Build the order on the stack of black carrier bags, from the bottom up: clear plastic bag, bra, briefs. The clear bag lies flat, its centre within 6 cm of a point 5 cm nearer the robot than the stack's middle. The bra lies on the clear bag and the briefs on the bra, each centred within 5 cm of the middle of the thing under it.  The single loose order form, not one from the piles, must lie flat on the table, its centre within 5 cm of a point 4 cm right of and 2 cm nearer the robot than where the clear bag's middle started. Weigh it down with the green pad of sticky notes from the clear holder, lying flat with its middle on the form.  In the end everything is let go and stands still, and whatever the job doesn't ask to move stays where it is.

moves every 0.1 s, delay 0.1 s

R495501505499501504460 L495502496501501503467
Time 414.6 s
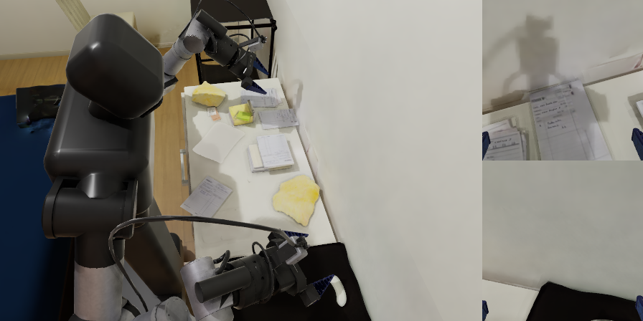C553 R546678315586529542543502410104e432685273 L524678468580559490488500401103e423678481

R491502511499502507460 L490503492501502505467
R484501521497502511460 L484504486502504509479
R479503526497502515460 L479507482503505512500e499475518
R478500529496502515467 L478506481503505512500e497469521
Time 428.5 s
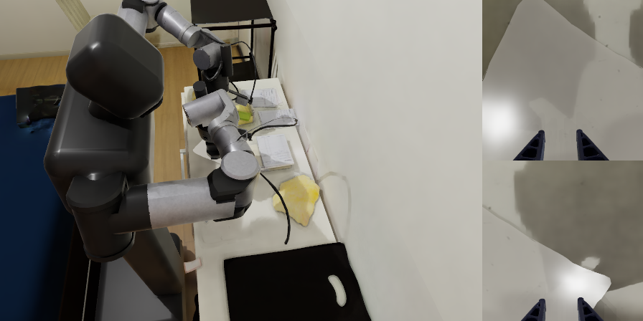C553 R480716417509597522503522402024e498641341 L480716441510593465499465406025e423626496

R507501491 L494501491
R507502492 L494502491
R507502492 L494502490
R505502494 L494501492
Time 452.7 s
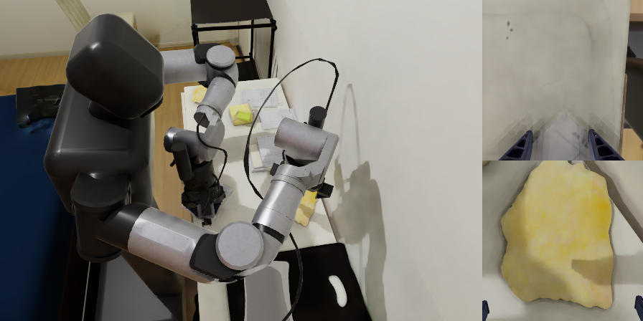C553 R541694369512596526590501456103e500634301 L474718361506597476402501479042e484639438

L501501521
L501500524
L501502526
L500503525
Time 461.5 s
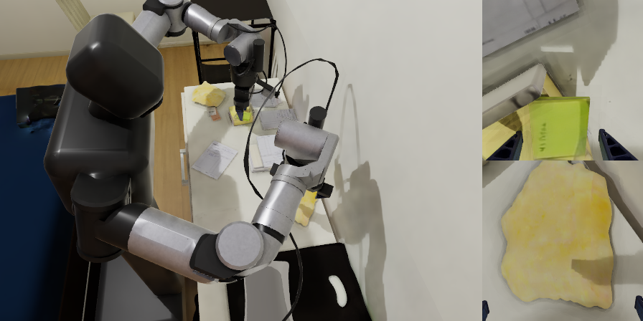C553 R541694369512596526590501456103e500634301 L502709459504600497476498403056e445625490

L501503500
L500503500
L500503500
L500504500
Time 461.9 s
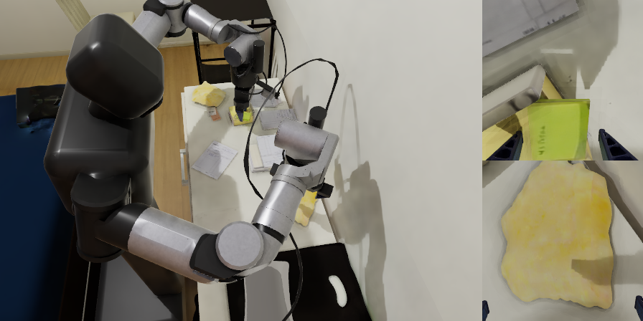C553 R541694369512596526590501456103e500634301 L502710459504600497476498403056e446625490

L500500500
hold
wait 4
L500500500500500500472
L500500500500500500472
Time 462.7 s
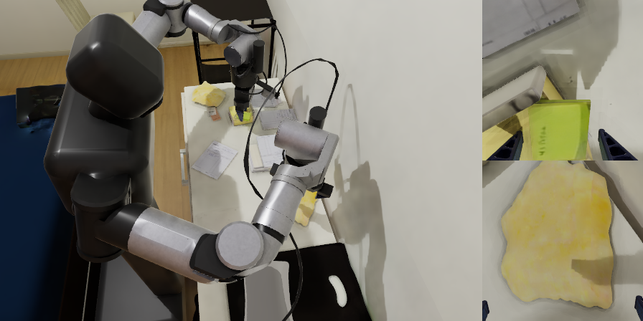C553 R541694369512596526590501456103e500634301 L502710459505600497476498403045e446625490

L500500500500500500484
L500500500500500500489
L500500500500500500489
L500500500500500500489
L498496500
L497491500
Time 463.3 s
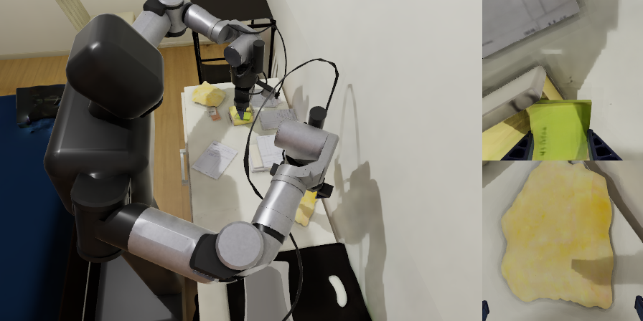C553 R541694369512596526590501456103e500634301 L502710459504600497476498403040e445625490

L494482495
L492475490
L495483493
L500494498
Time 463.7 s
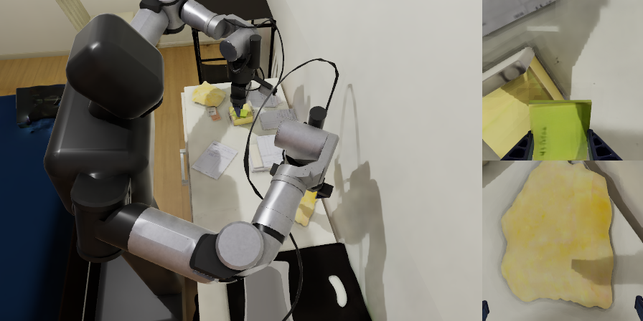C553 R541694369512596526590501456103e500634301 L499703457504600497476498403040e444623490

hold
hold
L497499494
L494499488
L489499478
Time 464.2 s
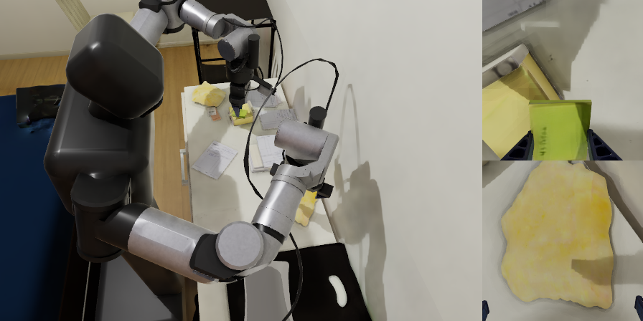C553 R541694369512596526590501456103e500634301 L497703454504600497477498403040e444622490

L487499472
L485499468
L485499468
L485501468
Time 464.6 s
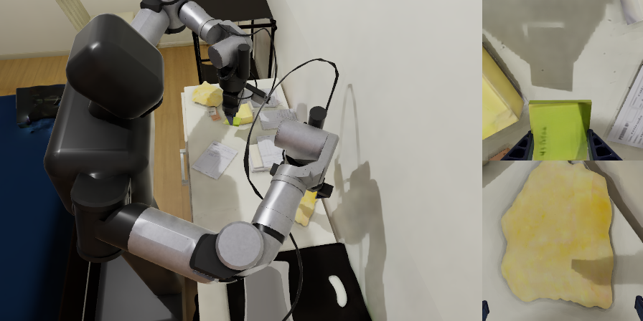C553 R541694369512596526590501456103e500634301 L491703442504600497478498403040e446622489

L486503469
L485506470
L485508471
L485509471
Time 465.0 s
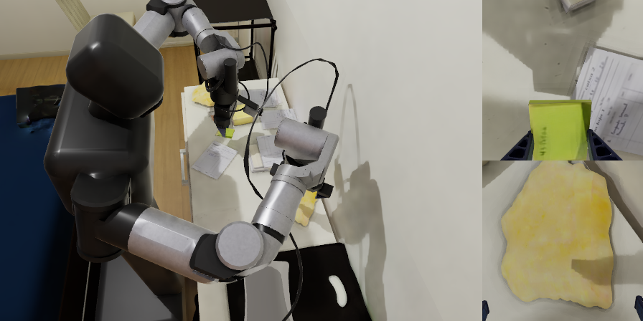C553 R541694369512596526590501456103e500634301 L485705430504600497477498403040e452624486

L485510471e519516489
L491506482e512513493
L492507485
L493508484
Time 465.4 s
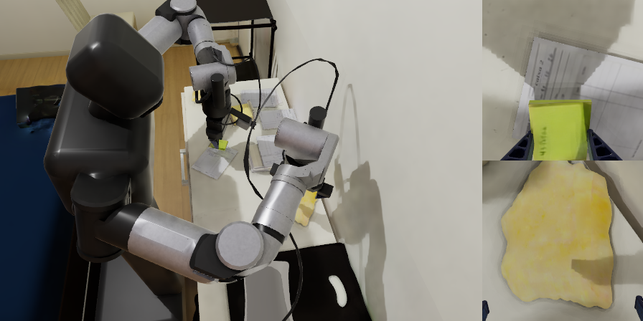C553 R541694369512596526590501456103e500634301 L481708422505600497477498403040e458629483

L490509483
L494505491
L497507495
L499509497
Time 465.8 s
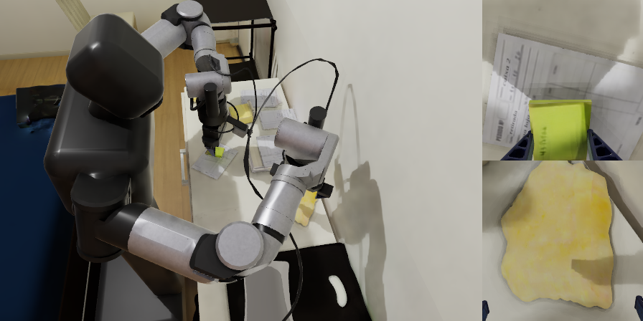C553 R541694369512596526590501456103e500634301 L478711417505600497477498403040e461631480

L497510496
L498508497
L498507497
L499506498
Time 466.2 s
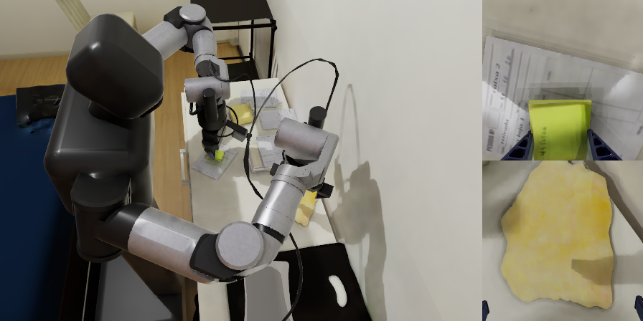C553 R541694369512596526590501456103e500634301 L478714416505600497476498403040e462633479

L499506498
L499506498
L499505497
L499503498
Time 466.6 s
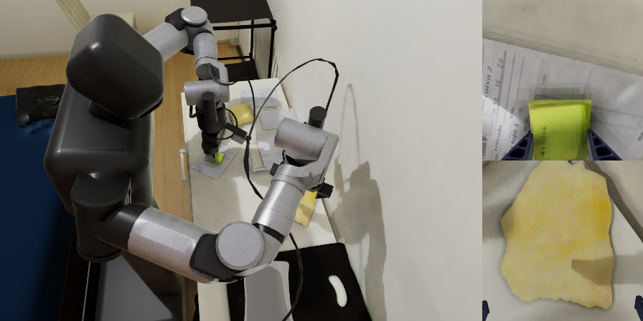C553 R541694369512596526590501456103e500634301 L477716415504600497476498403040e463635479

hold
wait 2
L500502500
L500503500
L500502500500500500524
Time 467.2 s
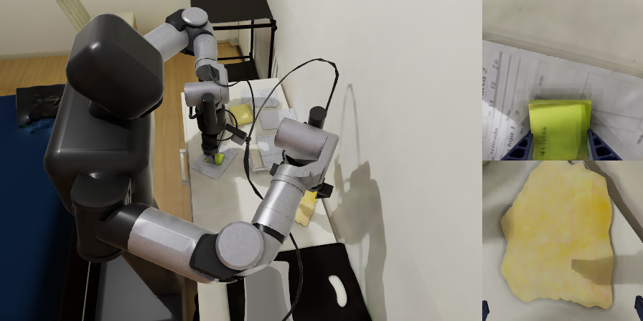C553 R541694369512596526590501456103e500634301 L477717415504600497476498403042e463635479

L500501499500500500524
L500501500500500500517
hold
hold
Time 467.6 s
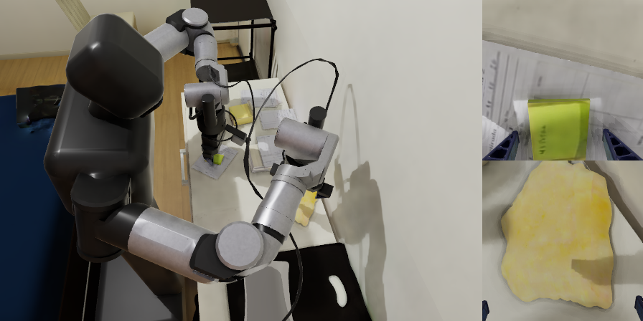C553 R541694369512596526590501456103e500634301 L477718415504600497476498403062e463635479

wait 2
L500493500
L500486500
L501476506500505500500
L500470512501510500500
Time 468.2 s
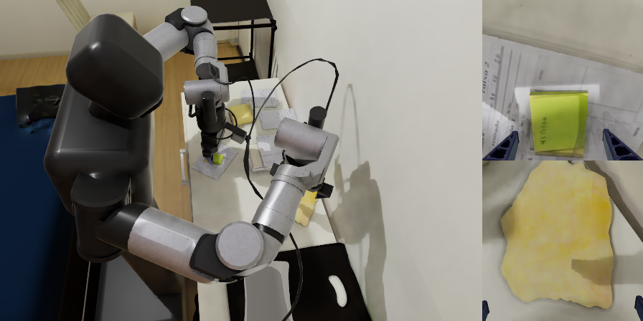C553 R541694369512596526590501456103e500634301 L476713416503600496474497404062e461632480

L500472520502512500540
L498477525502514500540
L497484530501513500528
L497489532501512500509
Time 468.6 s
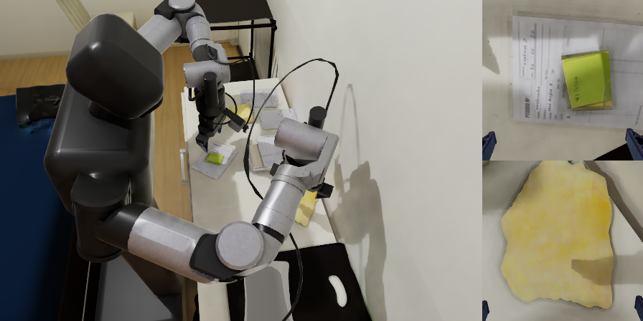C553 R541694369512596526590501456103e500634301 L476703426502600498455499411102e453625485

L495493533501511501500e470494516
L495494533501511501500e470495514
L495496534502511502500
L495496534502511501500
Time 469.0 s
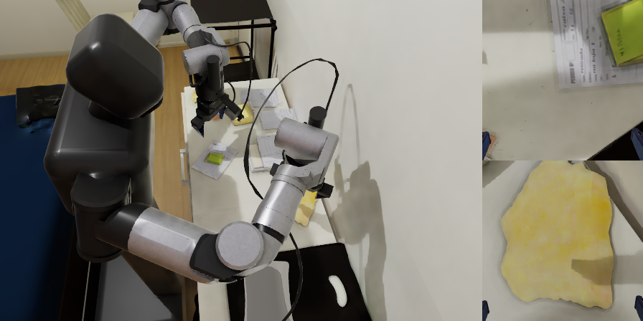C553 R541694369512596526590501456103e500634301 L474701442500600500438500422103e439621492

Re500495499 L495497534501510501500
Re500494499 L495498533501510501500
L495499534501510501500
L494500534501511501500
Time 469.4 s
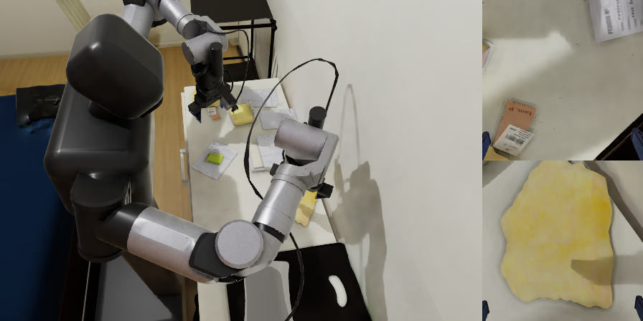C553 R541694369512596526590501456103e500633301 L472700456500600502425501433103e427616493

L494501534502510502500
L494501534502510502500
R503504505502500498500 L495502534501510501500
R506508510505500497500 L495502535501510501500
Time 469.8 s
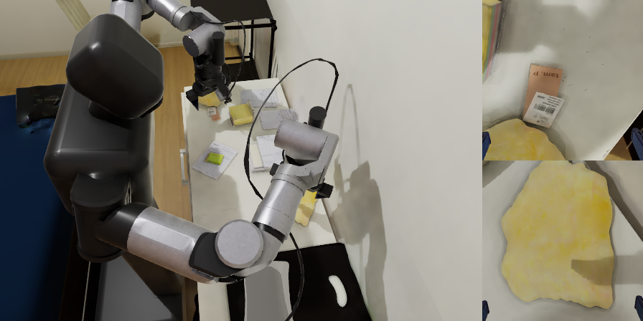C553 R542694370513595528590500456103e500634300 L470700468498600504416501445103e419612493

R509515517508500496500 L495502535501510501500
R512519522511500495500 L495502535501510501500
R506512515507499497500 L496501520501505501500
R505510513506499497500 L497501517501504501500
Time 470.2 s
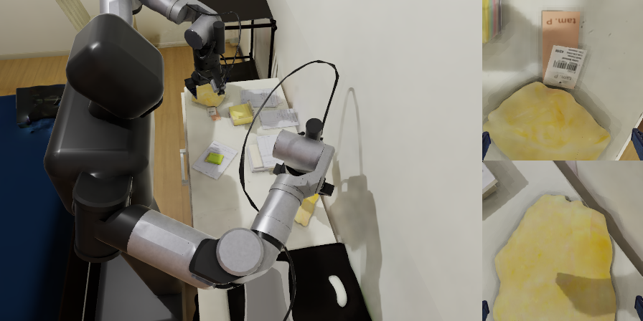C553 R546700377519590539590500456103e499640299 L468701481498600506409500458103e413608492

R508510517508500496500 L497501520501507501500
R506514516507500497500 L496501522501506500500
R503507509504500498500 L498501512500503500500
R503505508504499498500 L498501510500503501500
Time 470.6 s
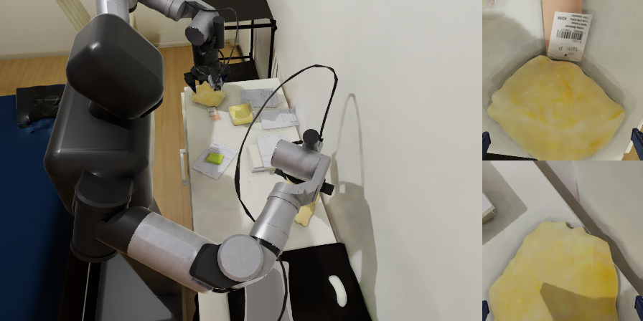C553 R548704382522586546590500456103e498643298 L468701488498600507407500464103e411607491

R505505509504500498500 L498501510500504501500
R504506508504500499500 L498501510501503500500
R503505507503500499500 L499500508
R503504505502500499500 L499500506500502500500
